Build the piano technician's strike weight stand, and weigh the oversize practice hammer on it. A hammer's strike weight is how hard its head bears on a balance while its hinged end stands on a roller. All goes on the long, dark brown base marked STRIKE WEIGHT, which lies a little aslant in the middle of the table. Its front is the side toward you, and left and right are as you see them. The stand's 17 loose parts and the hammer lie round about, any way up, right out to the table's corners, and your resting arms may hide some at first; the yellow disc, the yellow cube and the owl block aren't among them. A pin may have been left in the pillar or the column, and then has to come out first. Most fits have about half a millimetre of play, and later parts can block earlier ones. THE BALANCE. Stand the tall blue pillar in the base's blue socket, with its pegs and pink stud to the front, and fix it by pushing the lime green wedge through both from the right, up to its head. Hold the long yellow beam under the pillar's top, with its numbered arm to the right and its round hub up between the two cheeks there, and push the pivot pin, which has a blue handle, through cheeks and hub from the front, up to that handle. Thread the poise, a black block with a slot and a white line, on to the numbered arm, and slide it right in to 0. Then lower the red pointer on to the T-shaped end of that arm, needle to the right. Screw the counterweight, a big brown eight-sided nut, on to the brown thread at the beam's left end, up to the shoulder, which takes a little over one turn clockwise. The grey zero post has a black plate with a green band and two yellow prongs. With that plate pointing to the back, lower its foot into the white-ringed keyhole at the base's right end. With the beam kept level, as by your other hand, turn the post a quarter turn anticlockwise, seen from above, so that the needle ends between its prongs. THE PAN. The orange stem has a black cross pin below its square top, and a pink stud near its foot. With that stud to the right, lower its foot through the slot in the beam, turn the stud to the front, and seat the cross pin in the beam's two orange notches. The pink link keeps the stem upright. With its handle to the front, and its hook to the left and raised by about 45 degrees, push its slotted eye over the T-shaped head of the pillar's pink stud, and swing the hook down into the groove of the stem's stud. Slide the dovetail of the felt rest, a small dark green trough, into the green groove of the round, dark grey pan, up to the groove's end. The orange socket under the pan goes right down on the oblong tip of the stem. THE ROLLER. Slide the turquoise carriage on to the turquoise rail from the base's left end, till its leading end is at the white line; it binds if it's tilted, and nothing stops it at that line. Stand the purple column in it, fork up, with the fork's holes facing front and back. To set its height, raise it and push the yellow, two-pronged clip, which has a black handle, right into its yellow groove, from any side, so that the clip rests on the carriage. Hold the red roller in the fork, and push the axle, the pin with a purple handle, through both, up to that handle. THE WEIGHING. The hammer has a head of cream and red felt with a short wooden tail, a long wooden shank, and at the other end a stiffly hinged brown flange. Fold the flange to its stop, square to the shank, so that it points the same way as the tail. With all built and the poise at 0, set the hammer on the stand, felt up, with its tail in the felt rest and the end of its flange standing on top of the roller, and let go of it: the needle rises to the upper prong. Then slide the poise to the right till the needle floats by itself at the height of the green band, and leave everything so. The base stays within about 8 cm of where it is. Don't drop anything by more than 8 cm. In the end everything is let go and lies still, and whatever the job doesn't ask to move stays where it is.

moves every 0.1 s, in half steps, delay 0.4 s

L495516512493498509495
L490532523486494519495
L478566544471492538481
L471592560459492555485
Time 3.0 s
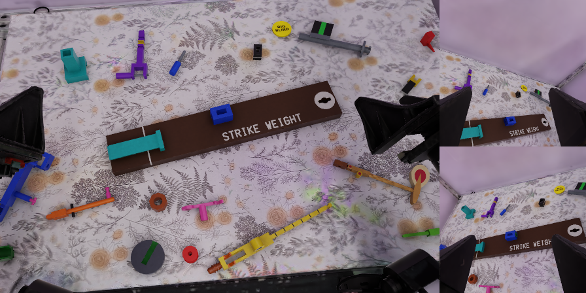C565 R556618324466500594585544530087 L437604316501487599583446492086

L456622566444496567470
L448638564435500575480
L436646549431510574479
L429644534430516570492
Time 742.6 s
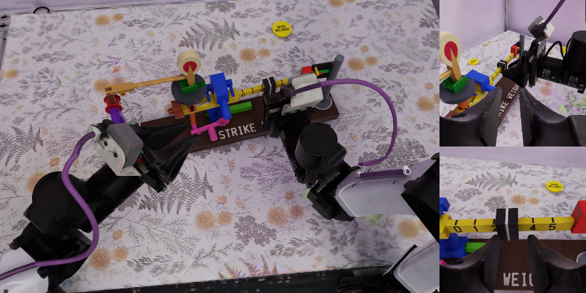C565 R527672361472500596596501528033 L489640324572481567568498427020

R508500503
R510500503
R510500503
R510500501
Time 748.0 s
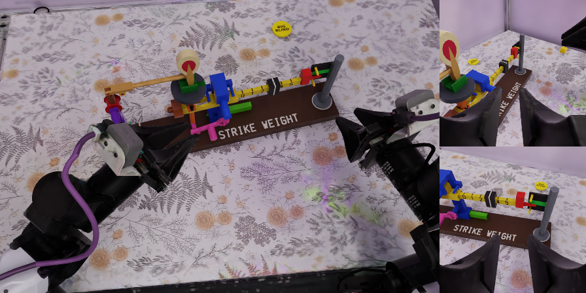C565 R554649336454501589589501546033 L489640324572481567568498427020

R496494502
R498494502
hold
hold
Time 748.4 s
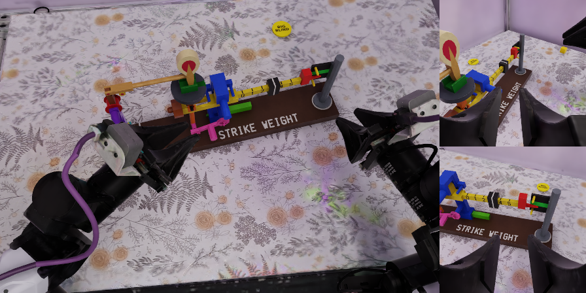C565 R554648336453501588588501547033 L489640324572481567568498427020

hold
hold
hold
hold
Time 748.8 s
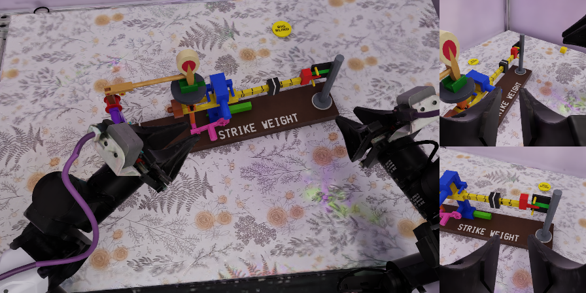C565 R553648336452502588588501548033 L489640324572481567568498427020

hold
hold
hold
hold
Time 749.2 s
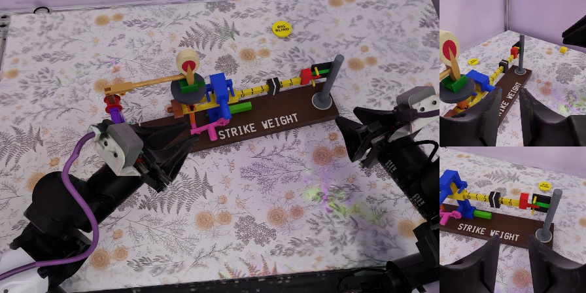C565 R553648336452503588588501548033 L489640324572481567568498427020

hold
hold
hold
hold
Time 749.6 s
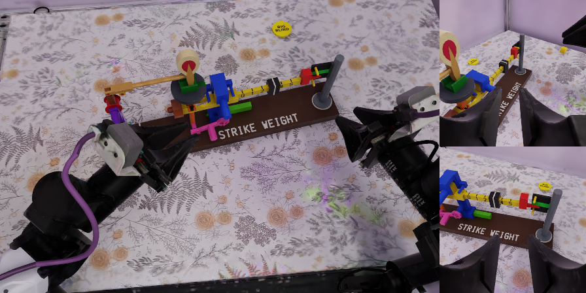C565 R553648336452503588588501548033 L489640324572481567568498427020

hold
hold
hold
hold
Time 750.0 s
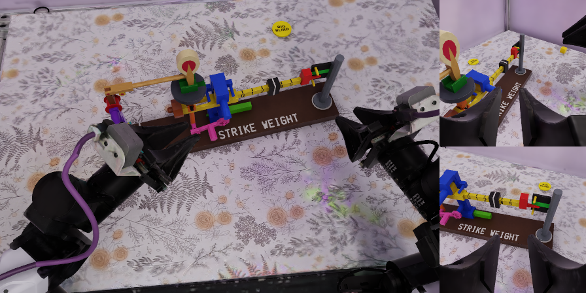C565 R553648336452503588588501548033 L489640324572481567568498427020

done
